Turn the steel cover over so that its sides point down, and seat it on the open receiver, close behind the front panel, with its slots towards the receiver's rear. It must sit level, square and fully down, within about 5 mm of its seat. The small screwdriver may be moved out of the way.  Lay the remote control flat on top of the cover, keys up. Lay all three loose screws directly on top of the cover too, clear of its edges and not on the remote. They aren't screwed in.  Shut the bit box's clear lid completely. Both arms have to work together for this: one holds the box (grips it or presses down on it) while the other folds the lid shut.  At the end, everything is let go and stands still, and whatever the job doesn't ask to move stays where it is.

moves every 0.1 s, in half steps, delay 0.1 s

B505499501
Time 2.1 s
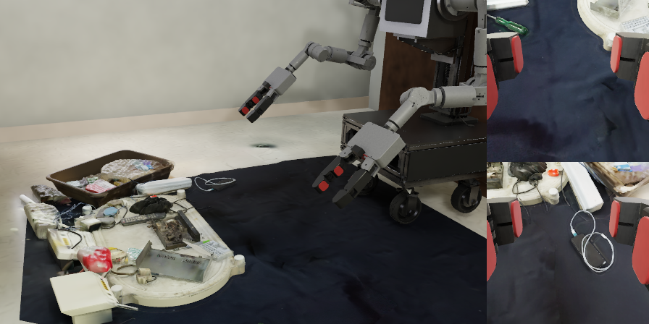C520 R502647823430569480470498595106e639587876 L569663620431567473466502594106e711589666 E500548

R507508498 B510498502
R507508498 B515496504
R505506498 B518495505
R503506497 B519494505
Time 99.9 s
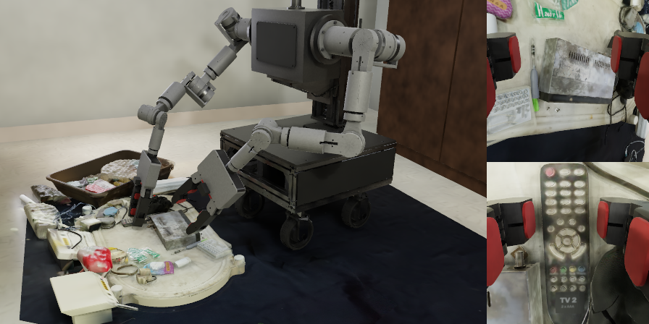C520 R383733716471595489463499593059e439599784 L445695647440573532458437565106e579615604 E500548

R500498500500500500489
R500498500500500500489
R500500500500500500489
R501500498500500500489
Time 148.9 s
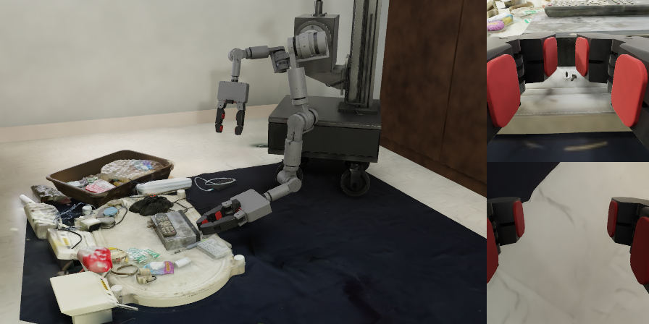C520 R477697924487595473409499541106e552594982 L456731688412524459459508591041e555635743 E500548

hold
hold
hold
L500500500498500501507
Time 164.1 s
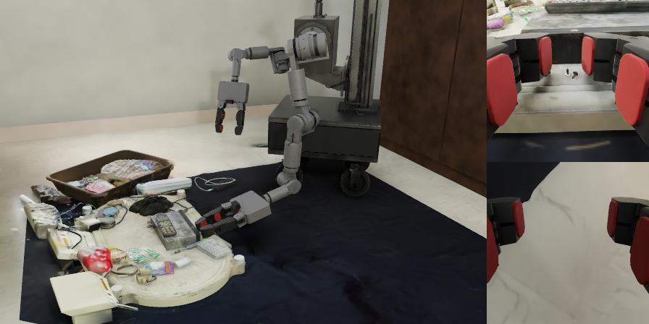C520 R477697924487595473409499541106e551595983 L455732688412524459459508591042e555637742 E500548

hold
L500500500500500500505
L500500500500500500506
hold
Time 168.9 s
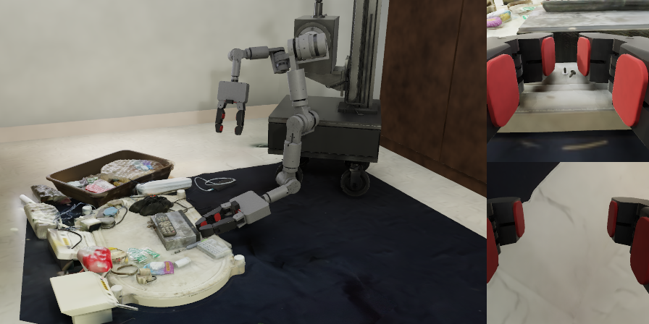C520 R477697924487595473409499541106e551595983 L455733688412524459459507591031e554637742 E500548

L500500500498500501509
hold
hold
hold
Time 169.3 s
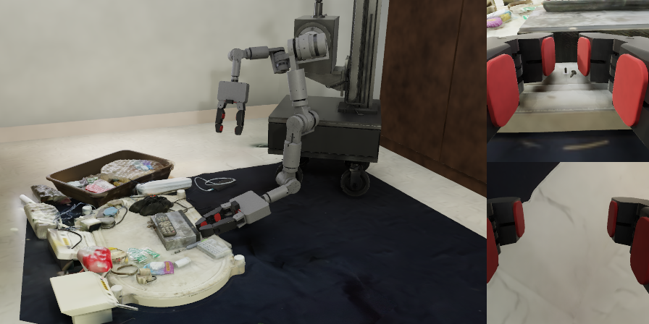C520 R477697924487595473409499541106e551595983 L455733688412524459459508591032e554637742 E500548

L500502500501500502508
hold
hold
hold
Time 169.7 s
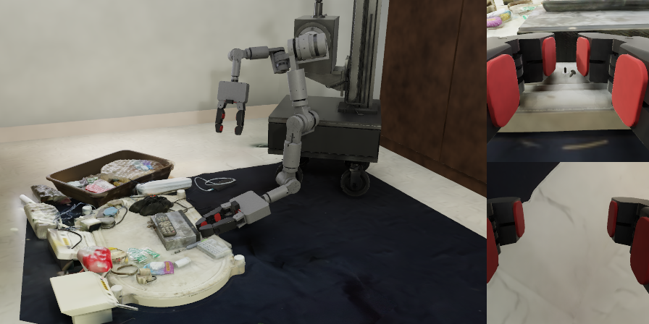C520 R477697924487595473409499541106e551595983 L455733688412524459459508591033e554637742 E500548

L500502500498500501507
hold
hold
hold
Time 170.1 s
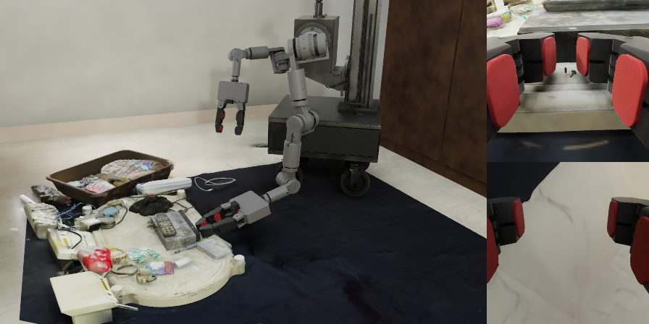C520 R477697924487595473409499541106e551595983 L455733688412524459459508591033e554637742 E500548

L500502500501500502507
hold
hold
hold
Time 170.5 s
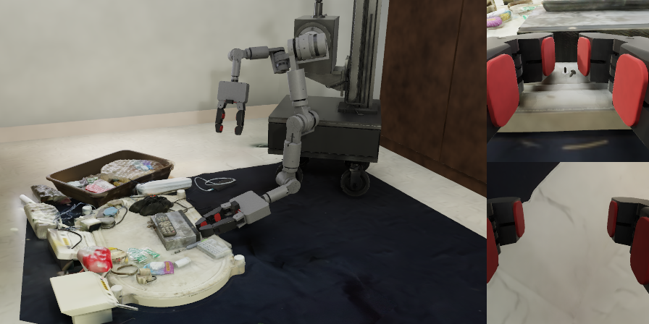C520 R477697924487595473409499541106e551595983 L455733688412524459459508591030e554637742 E500548

L500500500498500501509
hold
hold
hold
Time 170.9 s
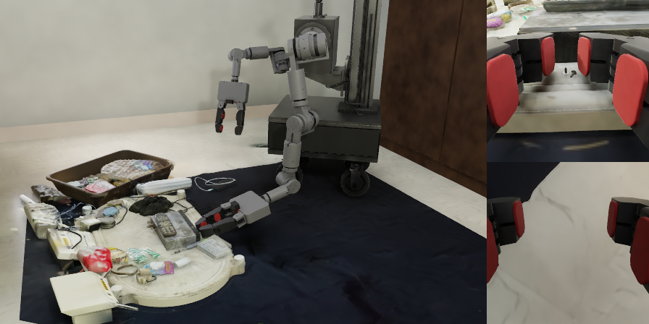C520 R477697924487595473409499541106e551595983 L455733688412524459459508591031e554637742 E500548

L500502500501500502508
hold
hold
hold
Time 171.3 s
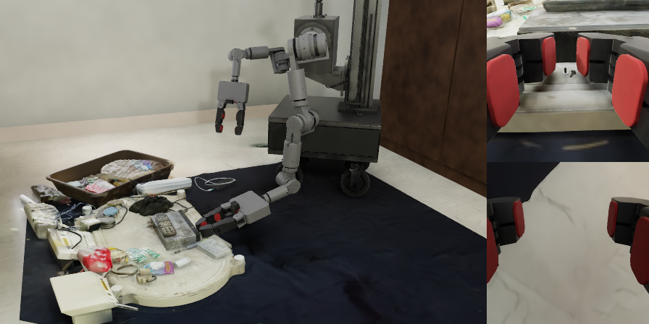C520 R477697924487595473409499541106e551595983 L455733688412524459459508591032e554637742 E500548

L500502500500500500507
hold
hold
hold
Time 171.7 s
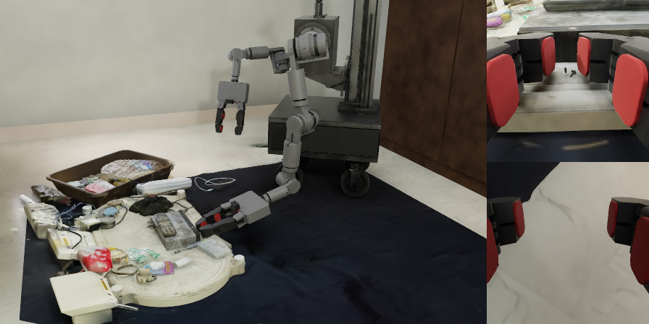C520 R477697924487595473409499541106e551595983 L455733688412524459459508591030e554637742 E500548

L500500500500502500510
hold
hold
L500502500500500500505
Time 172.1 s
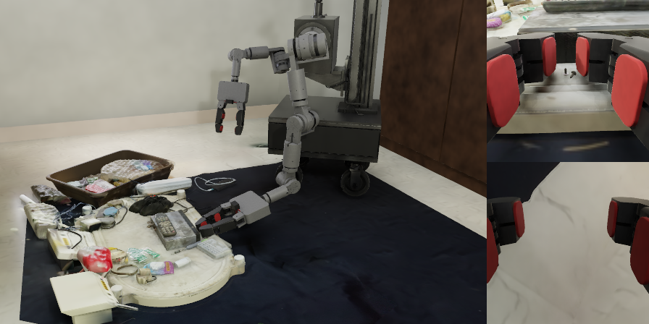C520 R477697924487595473409499541106e551595983 L455733688412524459460508591035e554637742 E500548

L500500500500500500506
hold
hold
L500502500500500500507
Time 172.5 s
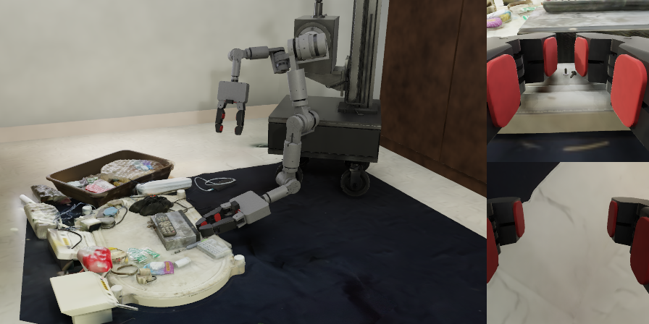C520 R477697924487595473409499541106e551595983 L455733688412524459460508591038e554637742 E500548

L500502500500500500505
hold
hold
L500500500499500502506
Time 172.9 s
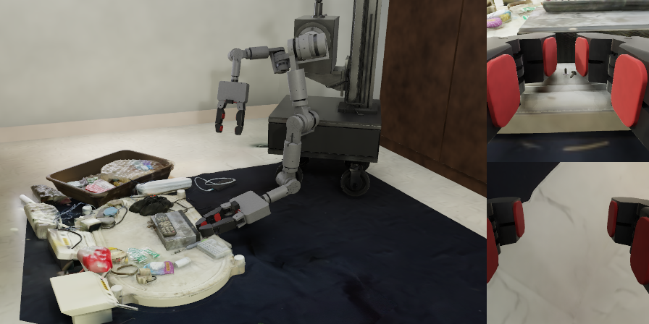C520 R477697924487595473409499541106e551595983 L455733688412524459460508591036e554637742 E500548

L500500500501500502506
hold
Le499492502
L500498500500500500507e499492502
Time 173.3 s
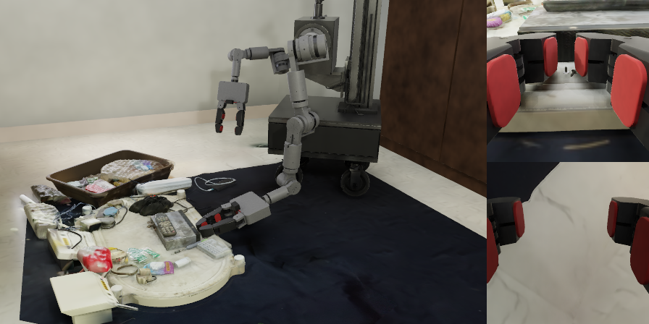C520 R477697924487595473409499541106e551595983 L455733688412524459460507591040e554638742 E500548

R499496498 L500496500500500500505
hold
hold
L500500500500500500510
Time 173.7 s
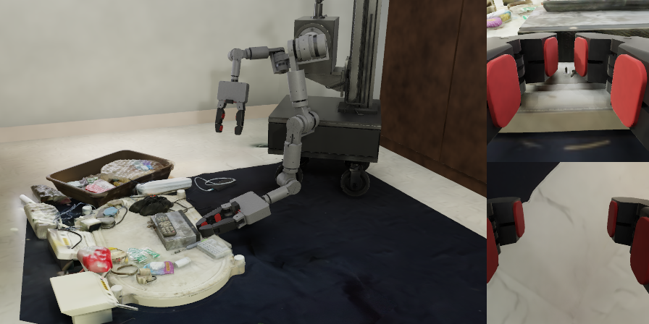C520 R477697924487595473409499541106e551595983 L455733688412524459460508591044e554638742 E500548

hold
hold
hold
L500500500500500500507
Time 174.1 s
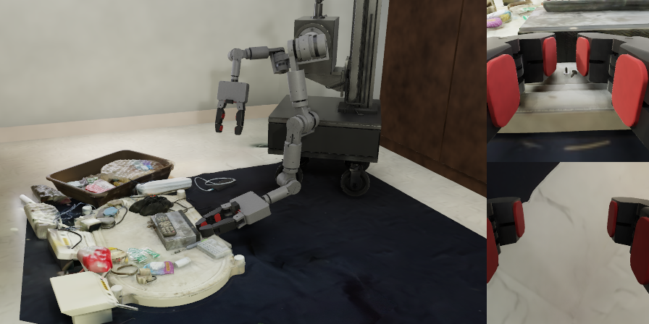C520 R477697924487595473409499541106e551595983 L455733688412524459460508591045e554638742 E500548

hold
hold
L500498500500500500507
L500500500500500500505
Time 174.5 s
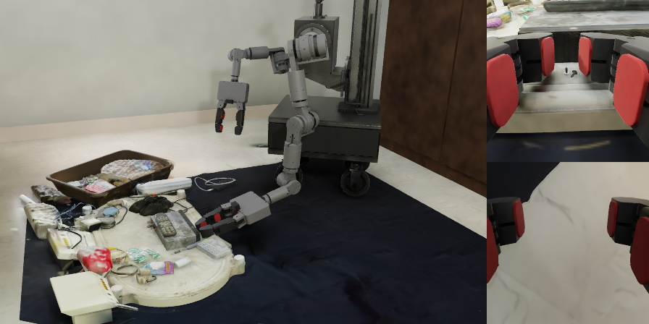C520 R477697924487595473409499541106e551595983 L455733688412524459460508591045e554638742 E500548

hold
hold
L500498500500500500506
L500498500500500500506
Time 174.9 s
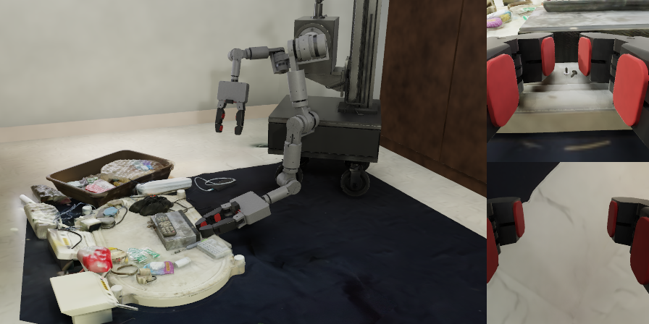C520 R477697924487595473409499541106e551595983 L455733688412524459460508591045e554638742 E500548

L498500499
L495500497
L496500499500500500506
L498502501500500500505
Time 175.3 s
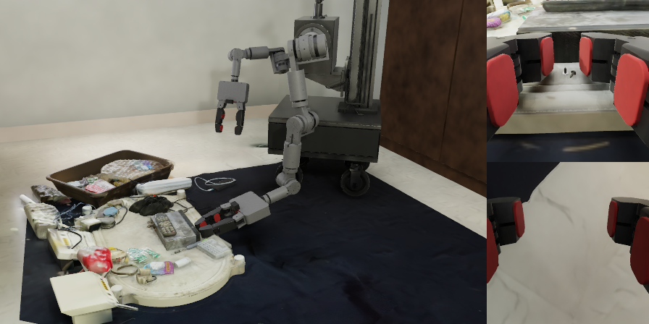C520 R477697924487595473409499541106e551595983 L454733688412524459460507591045e554638742 E500548

hold
hold
L499500498498500501509
hold
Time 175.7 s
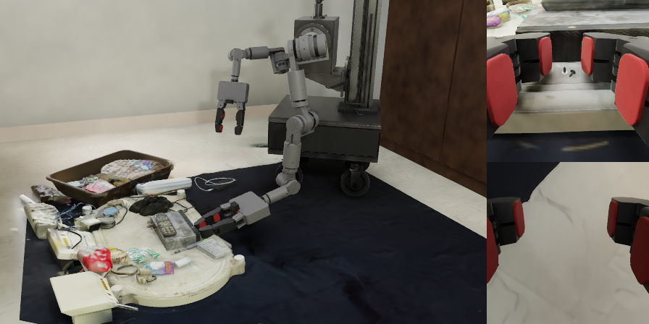C520 R477697924487595473409499541106e551595983 L454733688412524459460508591045e554638742 E500548

hold
hold
L500500500500500500508
hold
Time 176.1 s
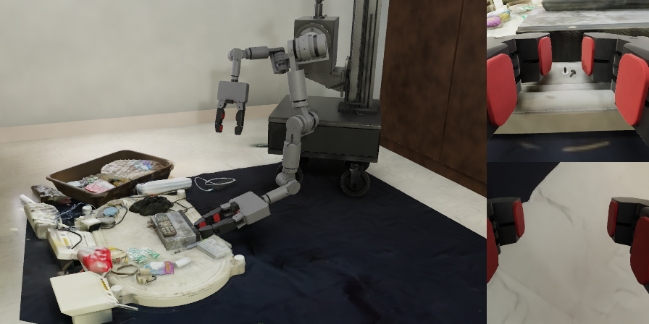C520 R477697924487595473409499541106e551595983 L454733688412524459460508591044e554638742 E500548

hold
hold
L500500500501500502507
hold
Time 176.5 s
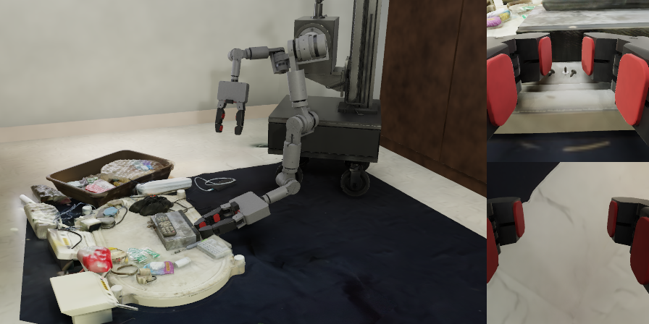C520 R477697924487595473409499541106e551595983 L454733688412524459460508591043e554638742 E500548

hold
L500500500500500500507
L500500500500500500505
hold
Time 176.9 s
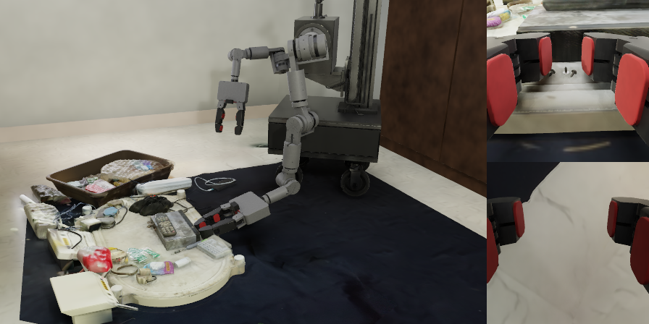C520 R477697924487595473409499541106e551595983 L454733688412524459460508591040e554638742 E500548

hold
L500500500500500500506
L500500500498500501505
hold
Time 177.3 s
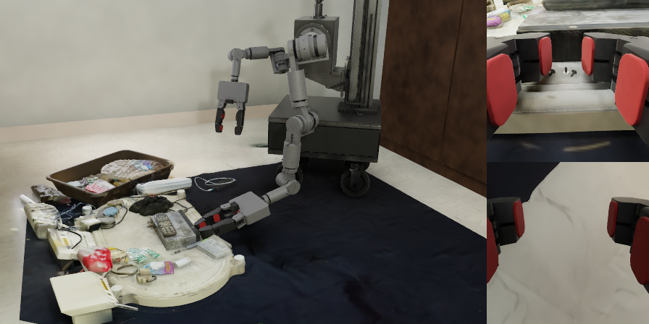C520 R477697924487595473409499541106e551595983 L454733688412524459460508591041e554638742 E500548

hold
L500500500501500502506
hold
hold
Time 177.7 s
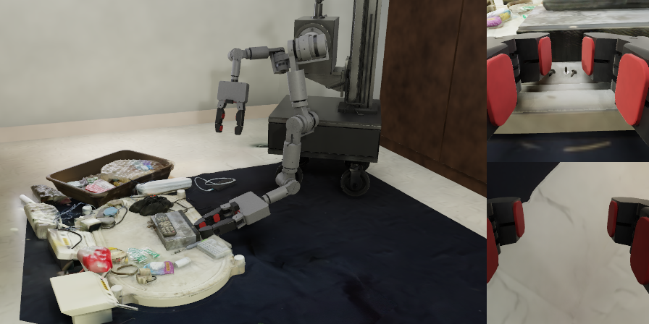C520 R477697924487595473409499541106e551595983 L454733688412524459460508591040e554638742 E500548

hold
L500500500500500500507
hold
hold
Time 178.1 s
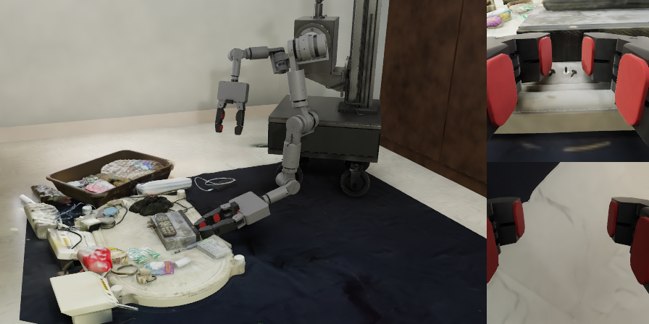C520 R477697924487595473409499541106e551595983 L454733688412524459459508591039e554638742 E500548

hold
L500500500498500501508
hold
hold
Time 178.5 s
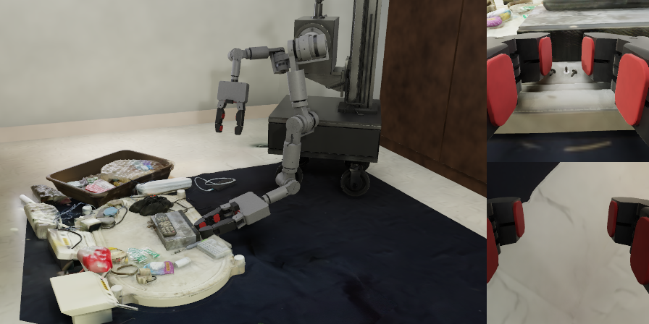C520 R477697924487595473409499541106e551595983 L454733688412524459459508591038e554638742 E500548

hold
L500500500501500502508
hold
hold
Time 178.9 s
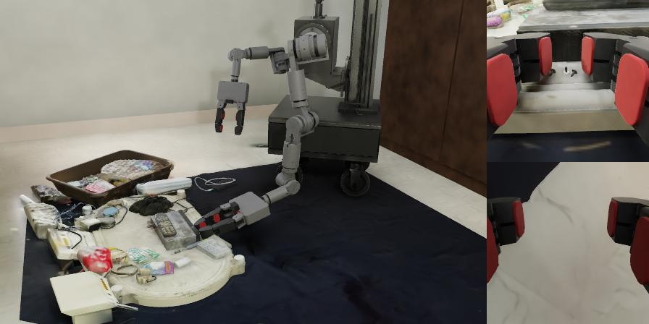C520 R477697924487595473409499541106e551595983 L454733688412524459459508591035e554638742 E500548

hold
L500500500500500500507
hold
hold
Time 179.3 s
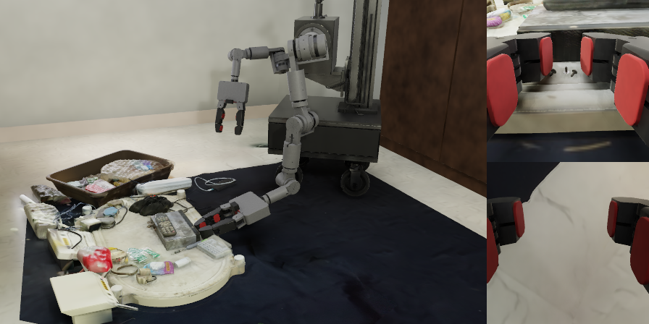C520 R477697924487595473409499541106e551595983 L454733688412524459459508591032e554638742 E500548

L500498500501500502506
L500498500501500502506
hold
hold
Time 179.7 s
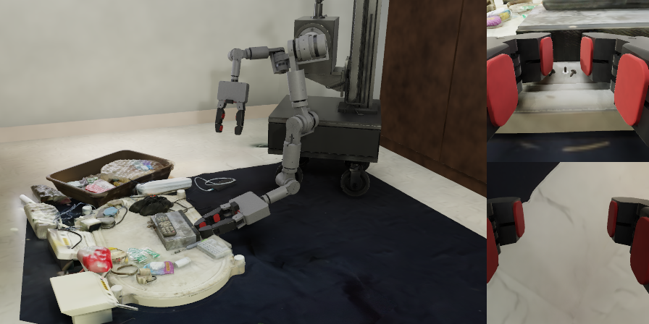C520 R477697924487595473409499541106e551595983 L454733688412524459459507591031e554638742 E500548

L500500500498500501507
L500500500498500501506
hold
hold
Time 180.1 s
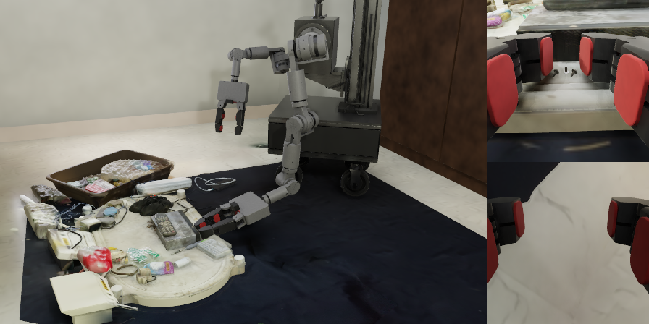C520 R477697924487595473409499541106e551595983 L454733688412524459459508591031e554638742 E500548

L500500500500500500506
hold
hold
hold
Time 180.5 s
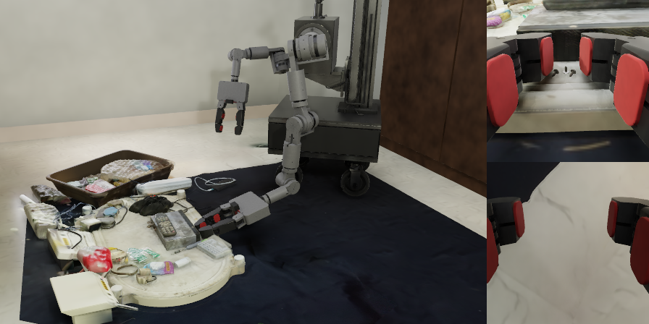C520 R477697924487595473409499541106e551595983 L454733688412524459459508591030e554638742 E500548

L500500500501500502507
hold
hold
hold
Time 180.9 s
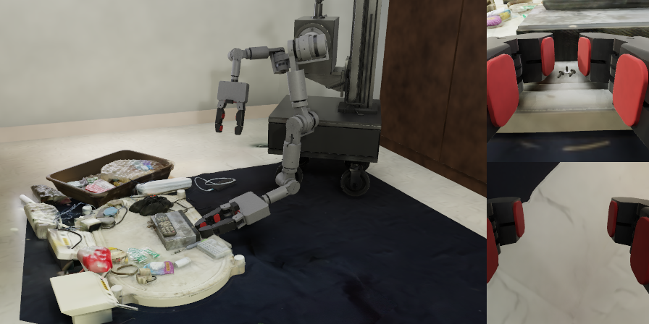C520 R477697924487595473409499541106e551595983 L454734688412524459459508591031e554638742 E500548

L500500500498500501509
hold
hold
hold
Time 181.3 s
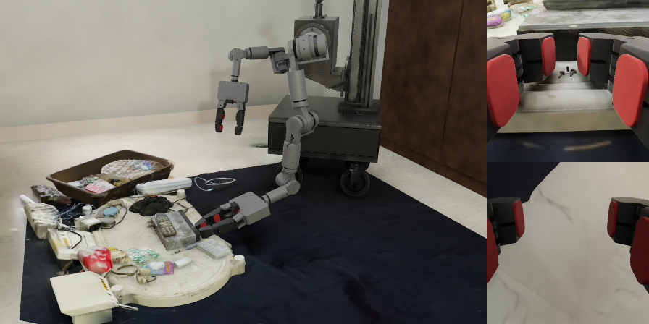C520 R477697924487595473409499541106e551595983 L454734688412524459459508591032e554638742 E500548

L500500500501500502508
L498500499500500500500
L496500499
L498498499500500500506
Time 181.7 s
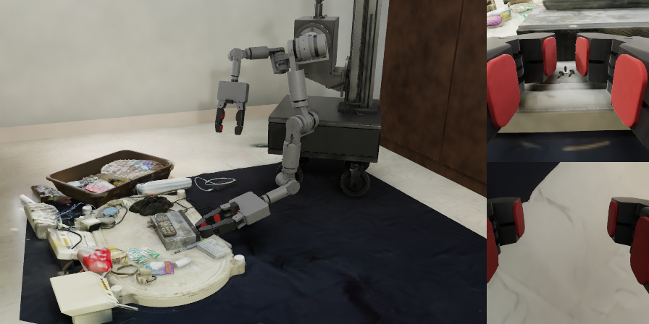C520 R477697924487595473409499541106e551595983 L454733688412524459459508591036e553638742 E500548

L499498498500500500506
hold
hold
L500500500500500500506
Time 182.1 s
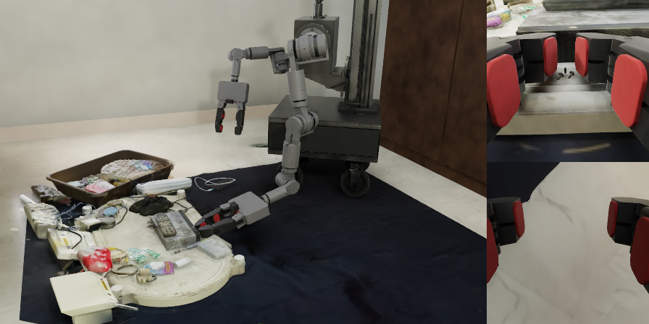C520 R477697924487595473409499541106e551595983 L454733688412524459459508591040e553638742 E500548

L500500500500500500505
hold
hold
L500500500500500500507
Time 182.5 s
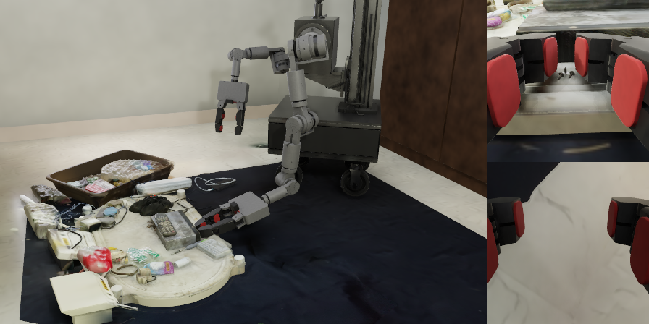C520 R477697924487595473409499541106e551595983 L454733688412524459459508591043e553638742 E500548

hold
hold
hold
L500500500500500500507
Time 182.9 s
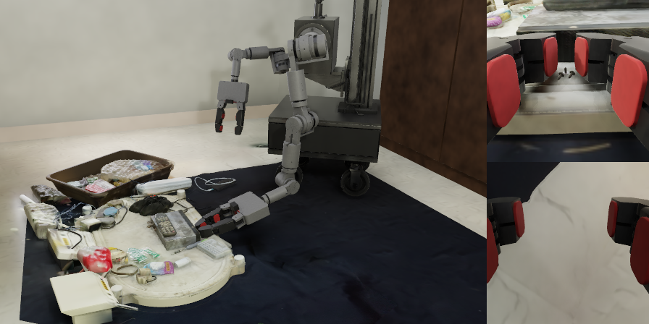C520 R477697924487595473409499541106e551595983 L454733688412524459459508591043e553638742 E500548

hold
hold
hold
L500498500500500500508
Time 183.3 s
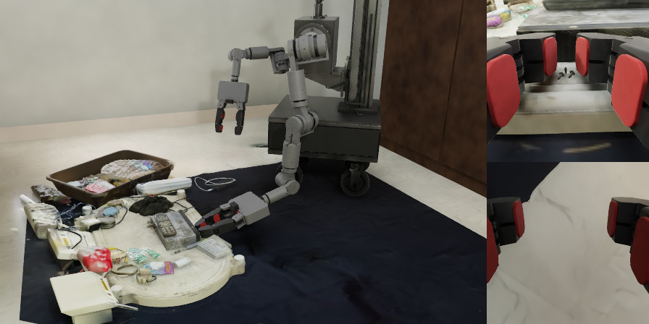C520 R477697924487595473409499541106e551595983 L454733688412524459459508591043e553638742 E500548

hold
hold
hold
L500500500500500500509
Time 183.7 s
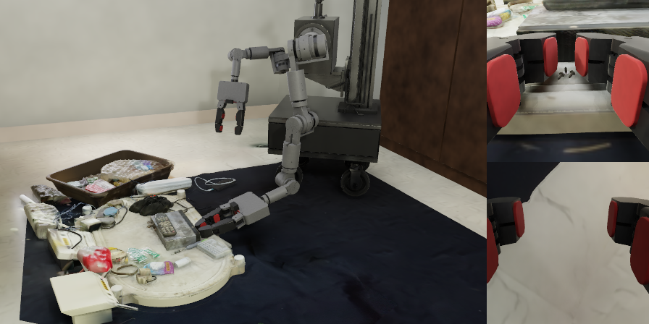C520 R477697924487595473409499541106e551595983 L454733688412524459459508591044e553638742 E500548

hold
hold
hold
L500500500500500500509
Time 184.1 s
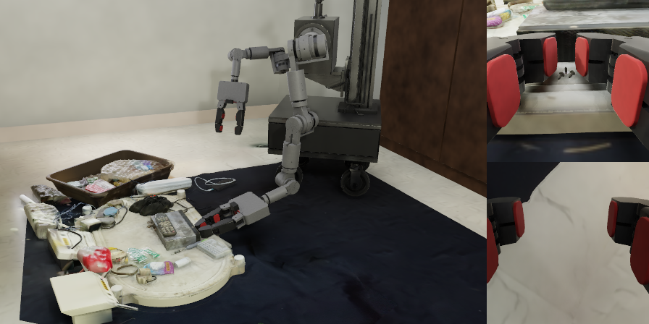C520 R477697924487595473409499541106e551595983 L454733688412524458459508591044e553638742 E500548

hold
hold
hold
L500498500500500500509
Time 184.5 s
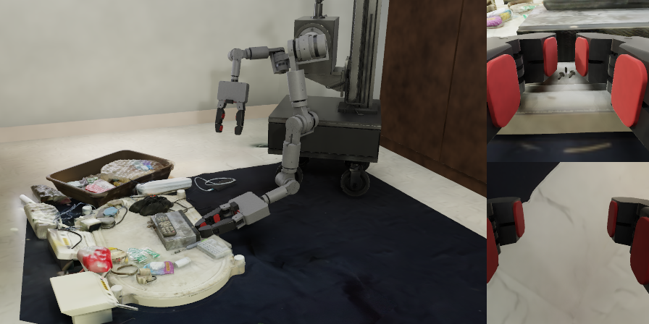C520 R477697924487595473409499541106e551595983 L454733687412524458459508591045e553638742 E500548

hold
hold
hold
L500500500500500500508
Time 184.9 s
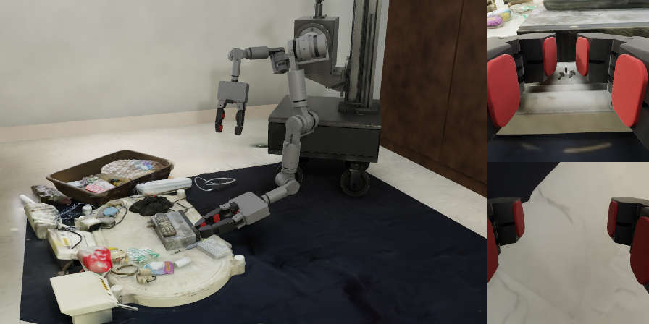C520 R477697924487595473409499541106e551595983 L454733687412524458459508591045e553638742 E500548

hold
hold
hold
L500498500500500500508
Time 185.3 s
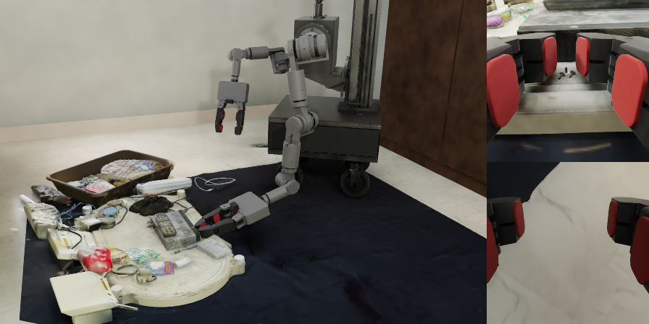C520 R477697924487595473409499541106e551595983 L454733687412524458459508591045e553638742 E500548

hold
hold
hold
L500500500500500500506
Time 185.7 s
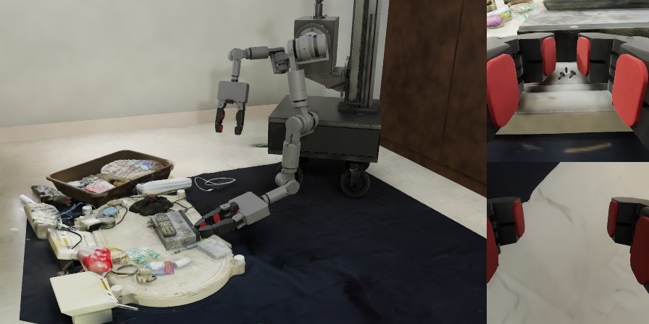C520 R477697924487595473409499541106e551595983 L454733687412524458459508591045e553638742 E500548

hold
hold
L500498500500500500507
hold
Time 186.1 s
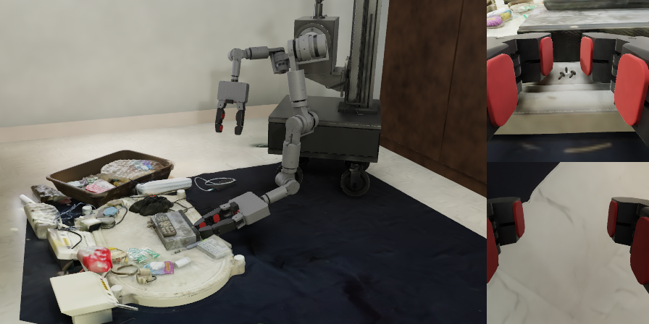C520 R477697924487595473409499541106e551595983 L454733687412524458459508591044e553638742 E500548

hold
hold
L498500501500500500506
hold
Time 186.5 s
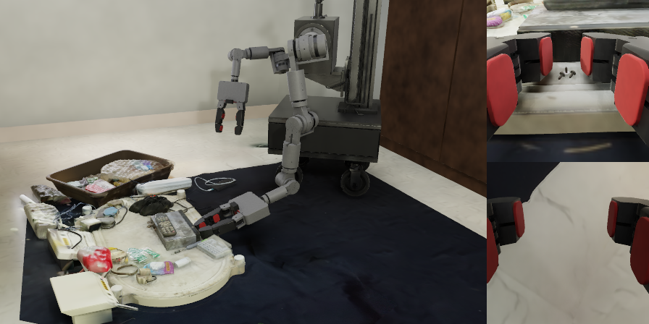C520 R477697924487595473409499541106e551595983 L454733687412524458459508591044e553638742 E500548

hold
hold
L500500500500500500508
hold
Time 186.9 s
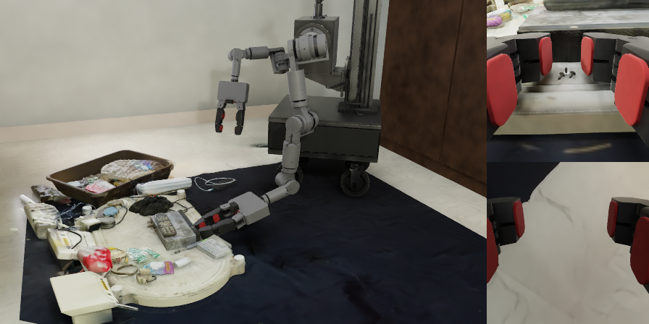C520 R477697924487595473409499541106e551595983 L454733687412524458459508591044e553638742 E500548

hold
hold
L500498500500500500508
hold
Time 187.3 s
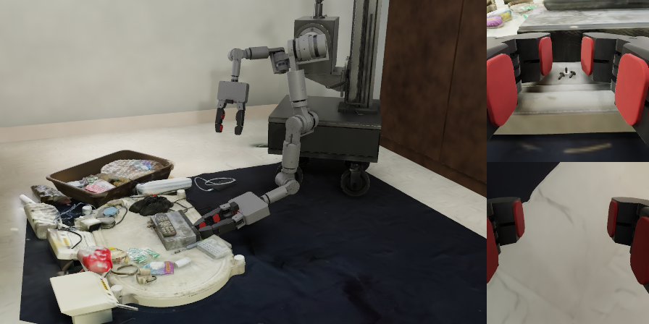C520 R477697924487595473409499541106e551595983 L454733687412524458459508591044e553638742 E500548

hold
hold
L500500500500500500506
L500500500500500500505
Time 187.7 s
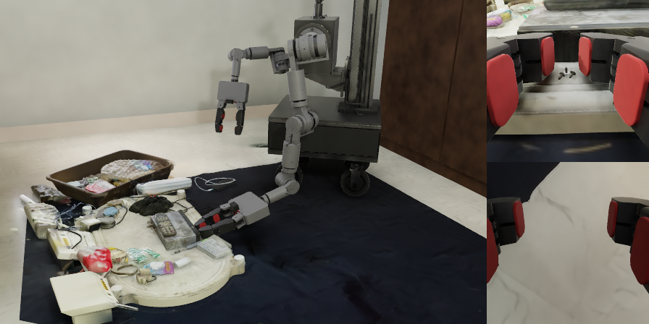C520 R477697924487595473409499541106e551595983 L454733687412524458459508591045e553638742 E500548

hold
hold
L501500502500500500507
L500500500500500500506
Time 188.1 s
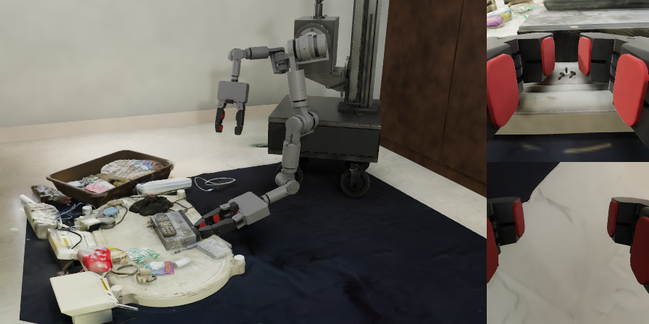C520 R477697924487595473409499541106e551595983 L454733687412524458459508591045e553638742 E500548

hold
hold
L500500500500500500506
L500498500500500500505
